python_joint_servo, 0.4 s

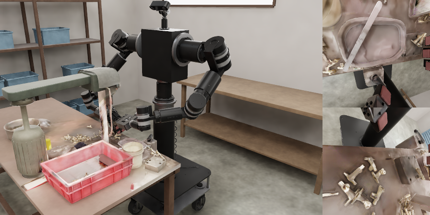R joints 123 -64 -131 -56 -41 -71 87, 341 -202 73, -76 64 -13, 61 63 -47, 117, tips -37 84 167, 63 208 225, 56 233 199, 57 250 165. L joints 34 85 144 45 56 72 70, 387 74 125, -94 -28 -18, -33 70 64, 117, tips -32 -92 165, 50 -216 210, 40 -240 184, 40 -255 149. Torso joints 65. Base. Camera 1500 1408 924, -67 -66 -34, -70 71 0
right.servo_j([2.150, -1.116, -2.287, -0.971, -0.721, -1.239, 1.524])
right.gripper.move(0.117)
right.move_thumb(-0.037, 0.084, 0.167)
right.move_index(0.063, 0.208, 0.225)
right.move_middle(0.056, 0.233, 0.199)
right.move_ring(0.057, 0.250, 0.165)
left.servo_j([0.586, 1.482, 2.507, 0.791, 0.983, 1.253, 1.220])
left.gripper.move(0.117)
left.move_thumb(-0.032, -0.092, 0.165)
left.move_index(0.050, -0.216, 0.210)
left.move_middle(0.040, -0.240, 0.184)
left.move_ring(0.040, -0.255, 0.149)
torso.move(0.065)
base.move(0.000, 0.000, 0.000)

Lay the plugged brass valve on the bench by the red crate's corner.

right.servo_j([2.162, -1.152, -2.282, -0.905, -0.719, -1.246, 1.449])
right.move_ring(0.056, 0.250, 0.165)
left.servo_j([0.536, 1.518, 2.520, 0.660, 0.957, 1.317, 1.320])
left.move_ring(0.040, -0.254, 0.149)
